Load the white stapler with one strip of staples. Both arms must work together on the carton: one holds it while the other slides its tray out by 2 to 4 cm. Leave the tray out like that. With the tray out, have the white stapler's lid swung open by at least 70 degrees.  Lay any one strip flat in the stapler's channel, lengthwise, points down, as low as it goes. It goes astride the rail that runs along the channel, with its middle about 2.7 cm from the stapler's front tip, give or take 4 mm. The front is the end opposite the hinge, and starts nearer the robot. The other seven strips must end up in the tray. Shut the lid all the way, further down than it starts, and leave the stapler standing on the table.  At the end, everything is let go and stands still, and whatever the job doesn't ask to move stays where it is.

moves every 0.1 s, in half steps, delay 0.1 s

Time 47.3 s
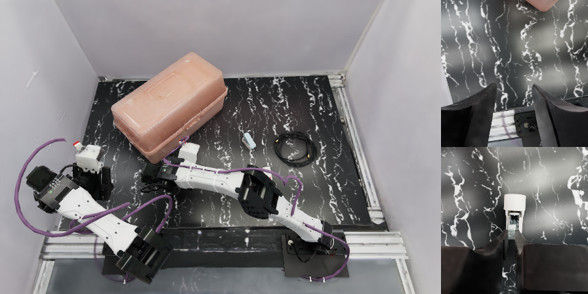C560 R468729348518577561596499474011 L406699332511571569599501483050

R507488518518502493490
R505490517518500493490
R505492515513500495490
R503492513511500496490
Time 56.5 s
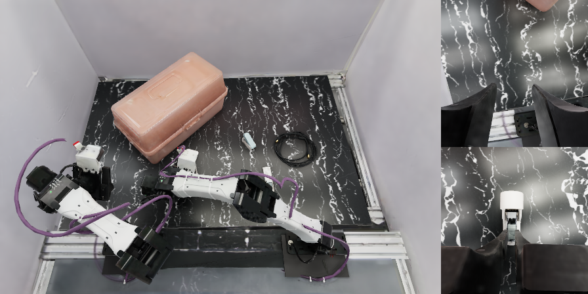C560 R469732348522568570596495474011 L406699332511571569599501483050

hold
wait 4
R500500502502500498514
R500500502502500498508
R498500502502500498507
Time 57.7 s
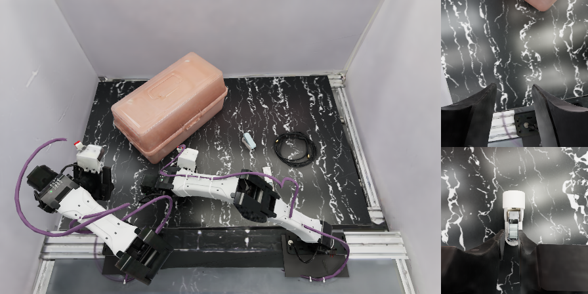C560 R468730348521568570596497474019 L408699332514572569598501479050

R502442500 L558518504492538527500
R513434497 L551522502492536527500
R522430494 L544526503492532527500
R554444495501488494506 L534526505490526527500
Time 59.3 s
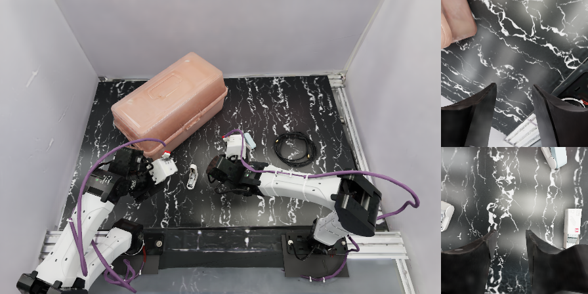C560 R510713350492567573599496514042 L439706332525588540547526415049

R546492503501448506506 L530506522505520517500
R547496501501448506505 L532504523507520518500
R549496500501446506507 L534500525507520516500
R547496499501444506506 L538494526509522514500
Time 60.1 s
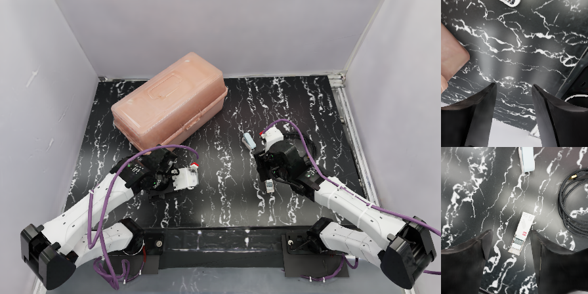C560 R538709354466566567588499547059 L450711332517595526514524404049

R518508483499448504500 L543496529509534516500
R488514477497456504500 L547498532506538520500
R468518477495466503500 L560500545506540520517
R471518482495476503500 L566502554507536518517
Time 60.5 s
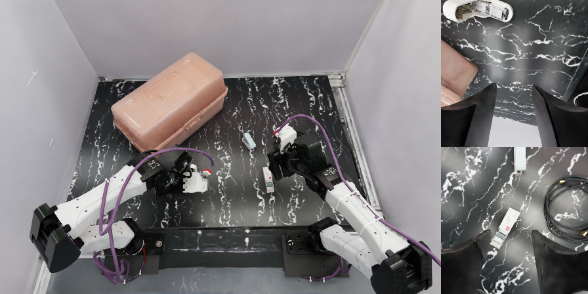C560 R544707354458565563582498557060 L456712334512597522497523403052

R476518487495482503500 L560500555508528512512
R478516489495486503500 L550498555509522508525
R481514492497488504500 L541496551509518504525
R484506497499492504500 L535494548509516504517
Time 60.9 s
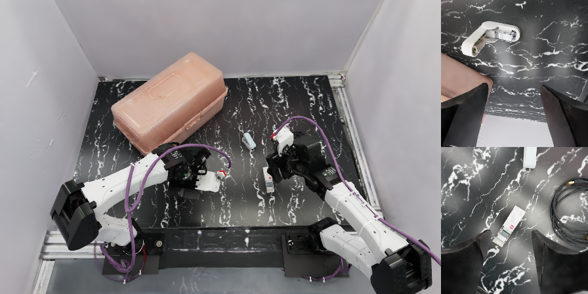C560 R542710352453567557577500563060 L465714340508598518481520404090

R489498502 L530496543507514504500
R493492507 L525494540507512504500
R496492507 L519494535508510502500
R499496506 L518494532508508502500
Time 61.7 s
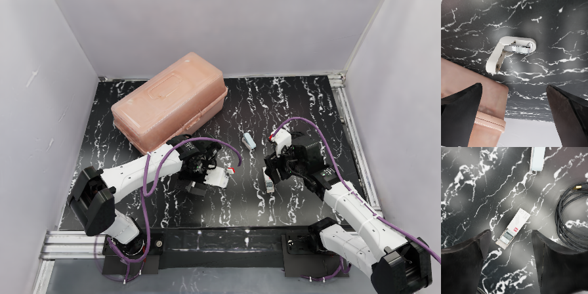C560 R540710352450565557576500565060 L471715346506598517472518406090

L506492522508504500500
L502492519508502500500
L503492517508502500500
L501492516508500500500
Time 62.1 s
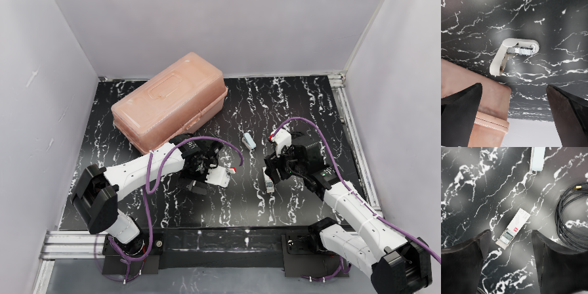C560 R540710352450565557576500565060 L472715347506598517471518406090

L501492516508500500500
L501492515506500499500
L502494513
L500494508
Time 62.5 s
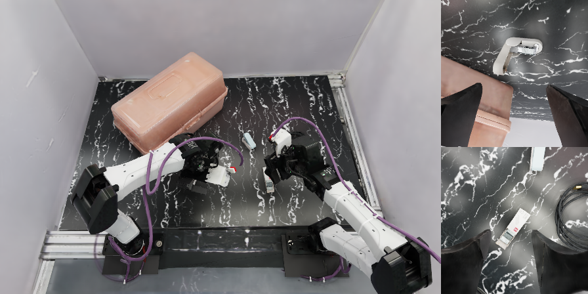C560 R540710352450565557576500565060 L472715348506598520471520407090

L499498504
hold
hold
hold
hold
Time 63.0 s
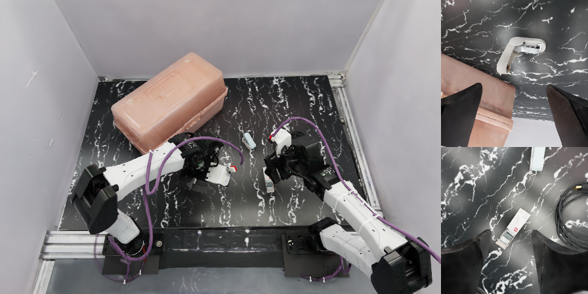C560 R540710352450565557576500565060 L472714349506598521470522407090

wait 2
L502530498498498500500
L506560499498494500500
L504562499498494502500
L501584494495492503500
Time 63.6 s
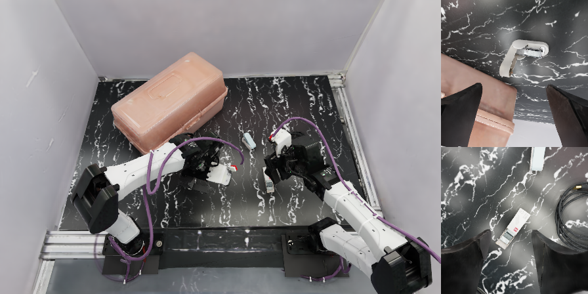C560 R540710352450565557576500565060 L473717350507597521471523407090

L503588495495490503500
L503582495496490501500
L501572494498492502500
L501558496500494500500
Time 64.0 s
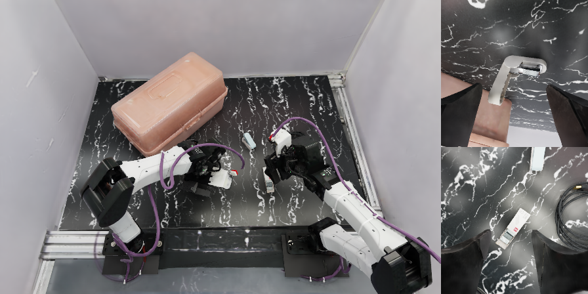C560 R540710352450565557576500565060 L473728350505598519473520406090

L499552494
L495536493513496497500
L494522491524496495500
L494506489535496491500
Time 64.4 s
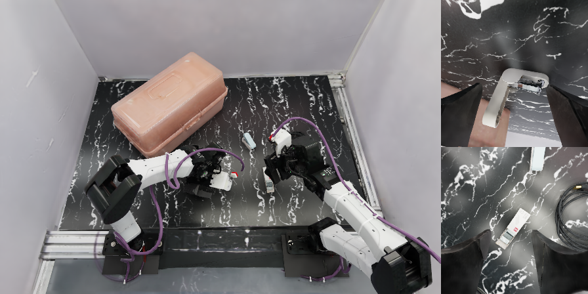C560 R540710352450565557576500565060 L473733350506597522474523406090

L498496491543498488500
L498500491533496490491
L498506491522494492491
L497508493511494494487
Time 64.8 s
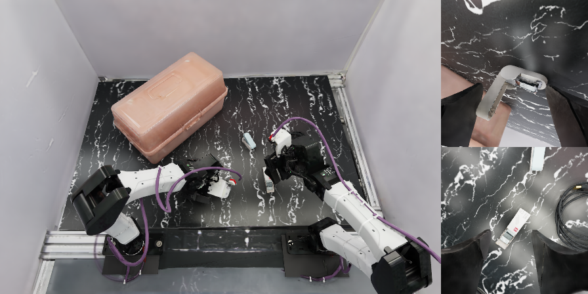C560 R540710352450565557576500565060 L473733349510592538474539412085

L498506491509494496493
L497504487507496495489
L495504483507498495493
L495506483505498497490
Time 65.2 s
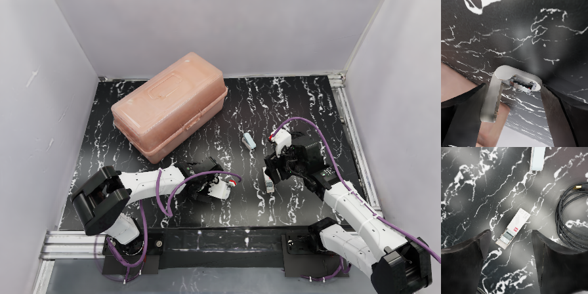C560 R540710352450566557576500565060 L473734349510591541476542413072

L495504485503498496495
L495506485502498498493
L493506484500498498495
L493508482500498498492
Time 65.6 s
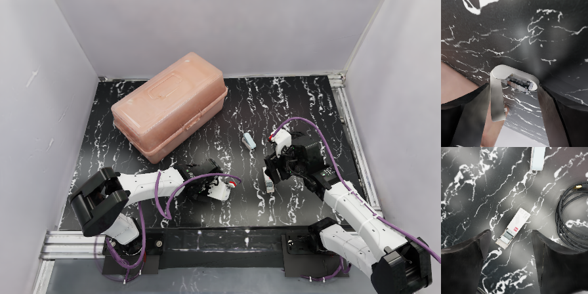C560 R540710352450566557576500565060 L473734348510590543476544413062

L491508482498498498495
L492510480498498498492
L492510480498498498495
L492510478498498498492
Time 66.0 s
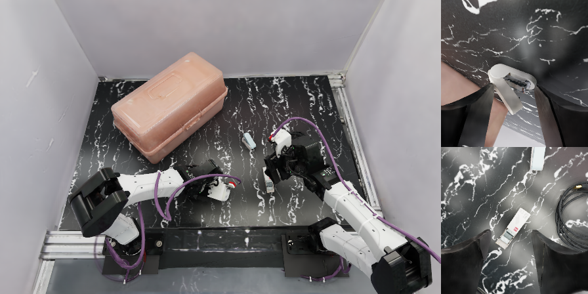C560 R540710352450566557576500565060 L473734348510590543476544413055

L494510478498498500495
L494510478498498500495
L494510480
L491510482
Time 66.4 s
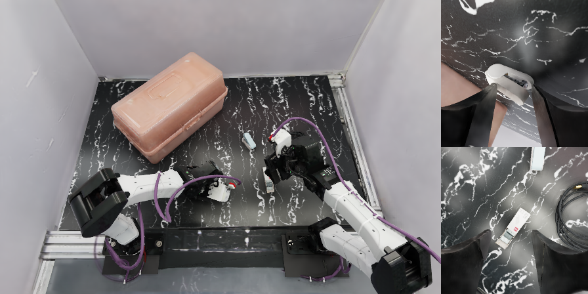C560 R540710352450566557576500565060 L473734347510590543477544413049

L491510482
L491508484
L493508486
L492504488496500499507
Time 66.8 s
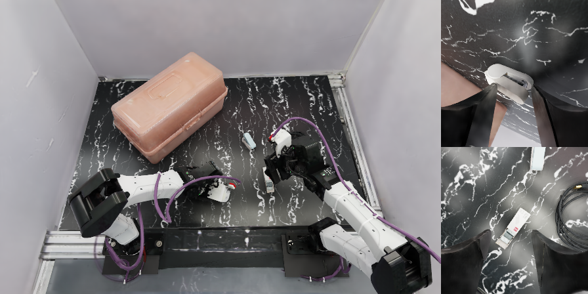C560 R540710352450566557576500565060 L473734347510590543477544413048

L493502493494500501507
L495500495494500501510
L496498499494500501505
L500490502494500501510
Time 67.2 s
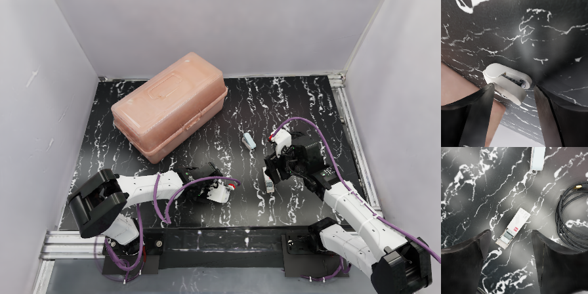C560 R540710352450566557576500565060 L472735346510590542477543413059

L501484504494500501507
L503464507487500502513
L503446507481500502509
L500422502466500505512
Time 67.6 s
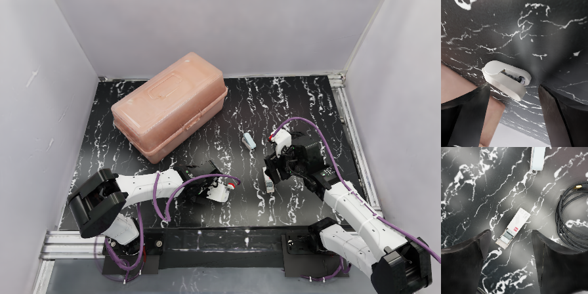C560 R540710352450566557576500565060 L472732346509591540477541412071

L489412494453502511506
L483440484459504512500
L479478475467506514500
L475512464474508515500
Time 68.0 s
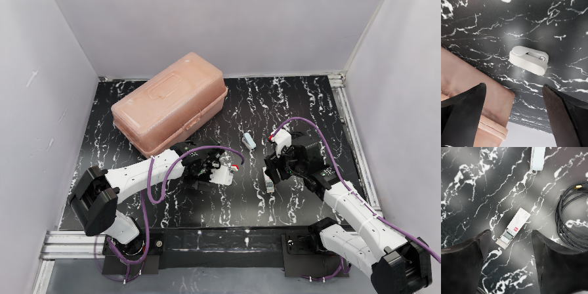C560 R540710352450566557576500565060 L474718350510595530480531407079

L483514472479508512500
L493510486486506507500
L498506491491504504500
L501502496493504503500
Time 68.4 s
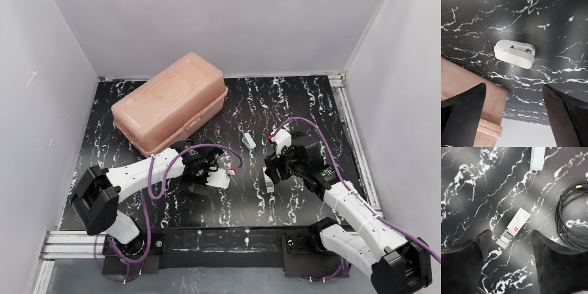C560 R540710352450566557576500565060 L471720346504598521476521405079

L504496501
L505496503
L504498503
hold
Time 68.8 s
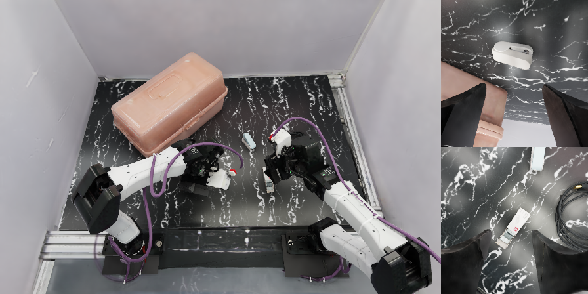C560 R540710352450566557576500565060 L471720346505598520475520405079

hold
hold
hold
hold
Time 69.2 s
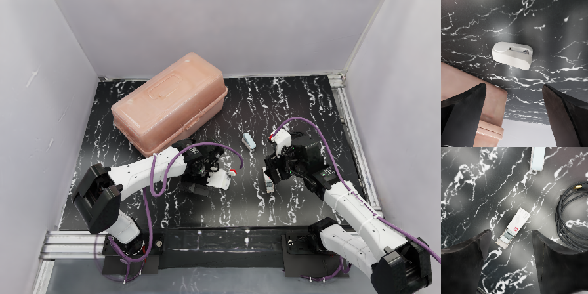C560 R540710352450566557576500565060 L471720346505598520475520405079

hold
hold
hold
hold
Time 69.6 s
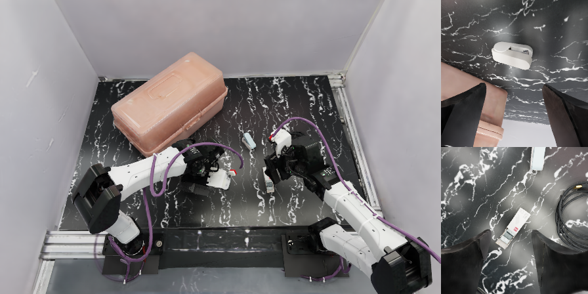C560 R540710352450566557576500565060 L471720346505598520475520405079

hold
hold
hold
hold
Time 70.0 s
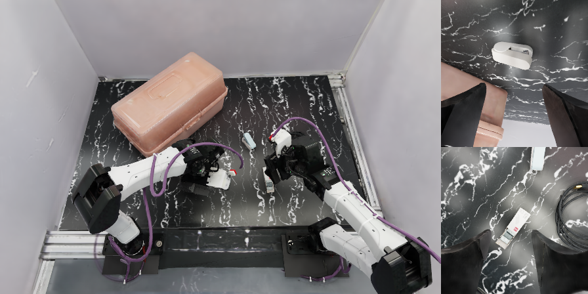C560 R540710352451566557576500565060 L471720346505598520475520405079

done
